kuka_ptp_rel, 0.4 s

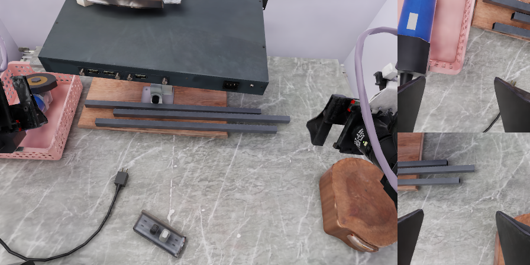R joints -5 54 53 -28 -7 5, 308 -306 238, 88 5 -48, -1 -99 -13, 88. L joints 12 71 65 -43 7 -4, 316 349 198, 67 1 -74, 17 -97 14, 88. Camera 2 -3 700, 51 -4 -86, 1 -100 6

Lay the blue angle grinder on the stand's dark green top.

L: PTP_REL {A1 6.23, A2 6.41, A3 4.84, A4 -0.09, A5 3.50, A6 8.45}
